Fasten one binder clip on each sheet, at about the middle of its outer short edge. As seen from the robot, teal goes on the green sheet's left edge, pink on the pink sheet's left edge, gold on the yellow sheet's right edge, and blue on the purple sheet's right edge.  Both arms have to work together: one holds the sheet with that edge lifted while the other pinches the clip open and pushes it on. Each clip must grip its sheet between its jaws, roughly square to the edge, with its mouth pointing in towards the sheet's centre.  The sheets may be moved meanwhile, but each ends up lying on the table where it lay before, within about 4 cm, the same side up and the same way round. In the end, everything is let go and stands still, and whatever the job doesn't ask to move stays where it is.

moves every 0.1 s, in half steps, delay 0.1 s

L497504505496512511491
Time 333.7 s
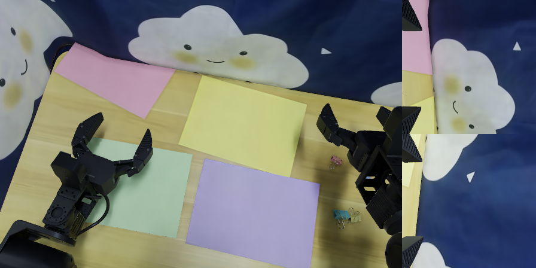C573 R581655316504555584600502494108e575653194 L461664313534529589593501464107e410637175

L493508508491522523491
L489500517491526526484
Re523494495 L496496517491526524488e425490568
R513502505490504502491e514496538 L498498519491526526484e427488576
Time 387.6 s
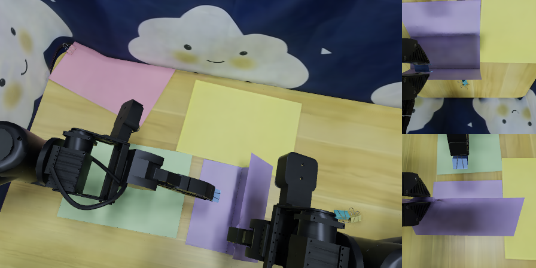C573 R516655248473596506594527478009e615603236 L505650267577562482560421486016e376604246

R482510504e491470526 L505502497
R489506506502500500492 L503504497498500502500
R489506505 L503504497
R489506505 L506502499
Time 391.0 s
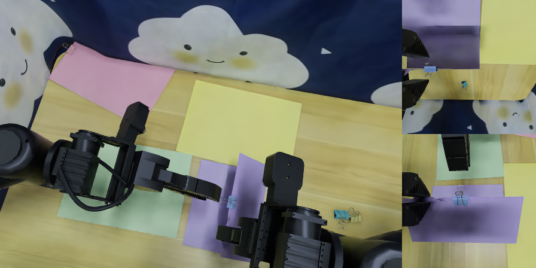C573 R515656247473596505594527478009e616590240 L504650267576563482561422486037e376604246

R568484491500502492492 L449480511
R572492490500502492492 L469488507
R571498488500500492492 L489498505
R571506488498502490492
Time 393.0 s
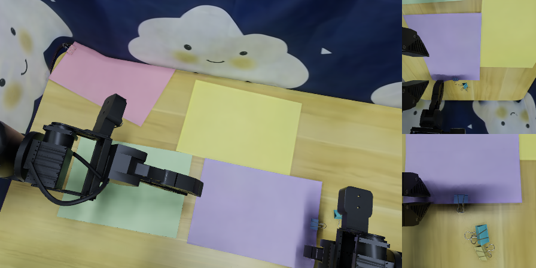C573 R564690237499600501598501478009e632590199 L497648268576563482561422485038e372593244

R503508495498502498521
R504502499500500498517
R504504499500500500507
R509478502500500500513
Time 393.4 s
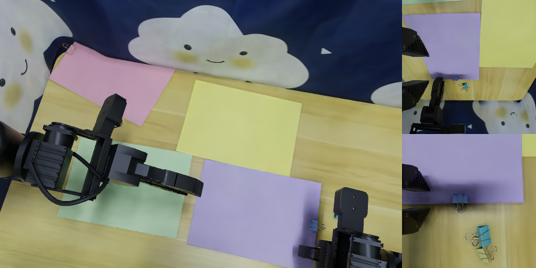C573 R564690236500600499598500478029e632590199 L497648268576563482561422485038e372593244

R517450502500500498512
R533438519502488500509
R545444527502478500500
R544462531506486499500
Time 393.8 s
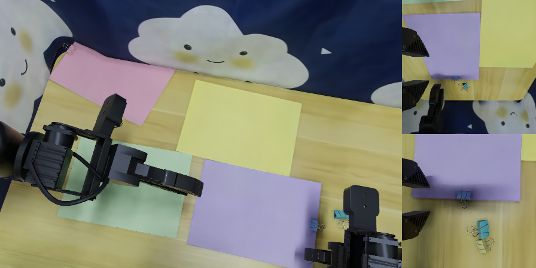C573 R570680238500600498599500488038e632586194 L497648268576563482561422485038e372593244

R545470529506486499500
R553472525502480500500
R563474535502480500500
R565480535502482500500
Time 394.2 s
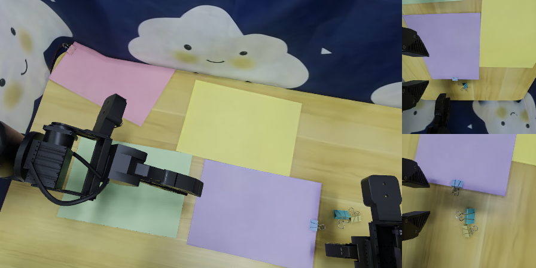C573 R578676241499600499600501502039e632584190 L497648268576563482561422485038e372593244

R542488524502490500500
R537492520504492499500
R539496518502488500500
R543496519502490498500
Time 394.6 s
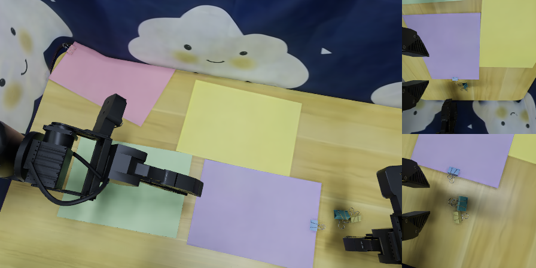C573 R586674244499600499599501511039e632583189 L497648268576563482561422485038e372593244

R528496516502492498500
R521500514502494500500
R519504512502494500500
R519504510502494500500
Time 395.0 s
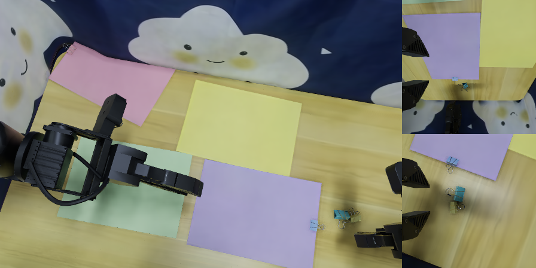C573 R591675247500600499599500517039e632582190 L497648268576563482561422485038e372593244

R516504509500494500500
R516504509500494498500
R517504511
R514502509502496500500
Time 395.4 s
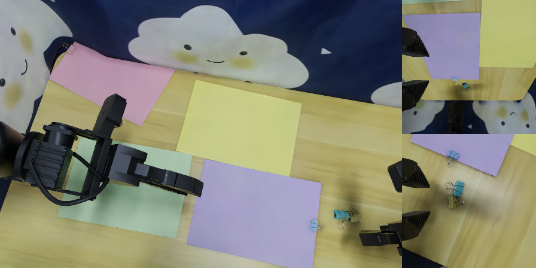C573 R594676247500600499598500520039e632582190 L497648268576563482561422485038e372593244

R510500508
R505498505
R505498503
R505498503
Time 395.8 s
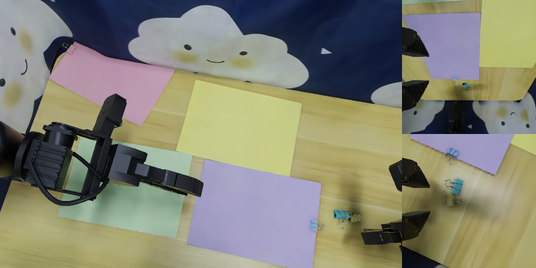C573 R595676248500600500598500522039e632582191 L497648268576563482561422485038e372593244

R505500503
hold
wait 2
R495520513500500500496
R491538524
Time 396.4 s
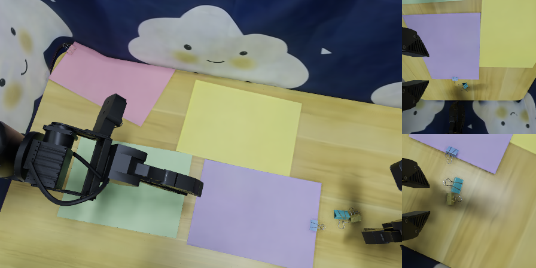C573 R595677250500600501598499521038e632583192 L497648268576563482561422485038e372593244

R489556515498502500500
R491564506
R493558495
R494550493
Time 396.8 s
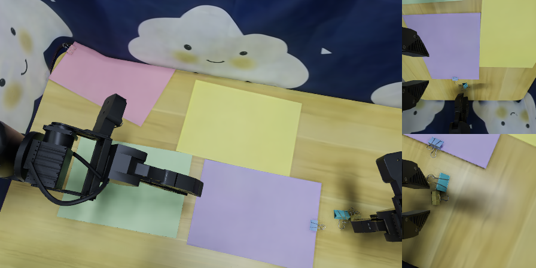C573 R594689254500600501598499520035e632585198 L497648268576563482561422485038e372593244

R496536493
R496528493
R497516495498500500478
R497506495498500500478
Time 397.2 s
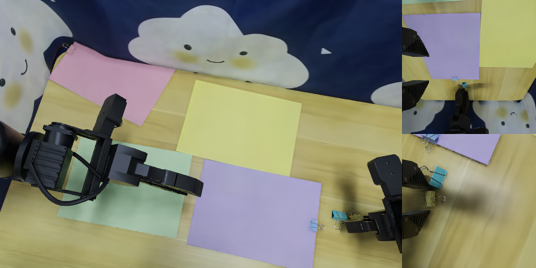C573 R594693253500600500598500520031e632586199 L497648268576563482561422485038e373595244

R497502497498500500484 L516508500500504500500
R497504497498500500492 L531518501500506500500
R497502497498498500492 L542520505500508498500
R497502497498498500492 L542522505500508498500
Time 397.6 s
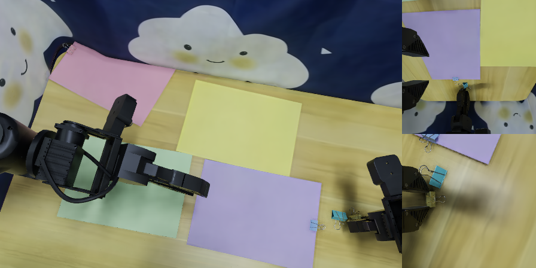C573 R594693253500600500598500520022e632585199 L502651268574563479561423483038e377605247

R491476498 L543522507500508498500
R487450499500498502490 L543524507500508500500
R472440514509484504490 L543524509500508500500
R459446517511470506490 L543524507500508500500
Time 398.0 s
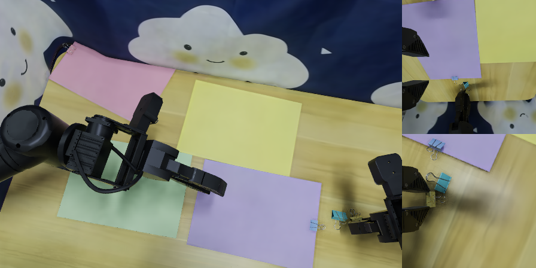C573 R591686253499600501597501524022e632585199 L511656269574563474559422480038e386619252

R445462518512466508490 L543524507502508502500
R439476522511466506490 L543524507502508502500
R434490519511466506490 L543524507500508500500
R433496519510466508490 L543526507500508500500
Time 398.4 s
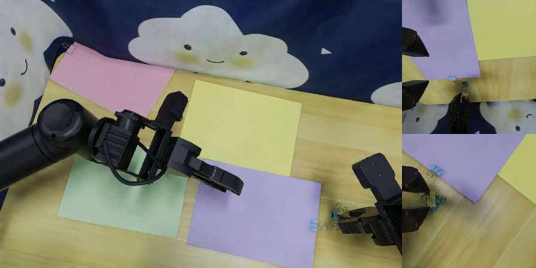C573 R579681256493599507588503547022e632584202 L520661271572563471558422476038e396627257

R432500517510466508490 L542526505500510502500
R432504517510466506490 L542526505500510502500
R429506514510466506490 L542526505502508500500
R431506513510466508490e491524533 L542528503502508500500
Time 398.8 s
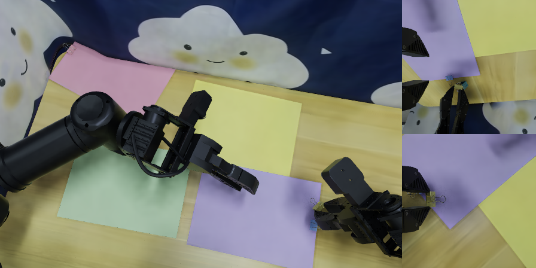C573 R564682261485598513573502569022e631585209 L529667271570563466557423472038e407632262

R458502505505480505490e495520515 L525516501
R464502502503484503490 L521514502500504502500
R459502507505480505490 L522516499500504502500
R457502508505480505490 L524516497500506500500
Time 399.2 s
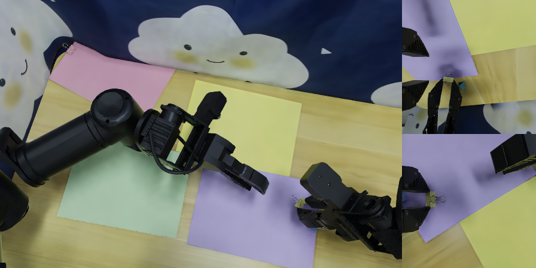C573 R557682263480597514564502577022e630588213 L533669271568563464556423471038e412634264

R472500504505488503490 L514512499
R476498503503490503490 L512510499
R478498501502488502490 L512510497502502502500
R478498503502490502490 L511508495
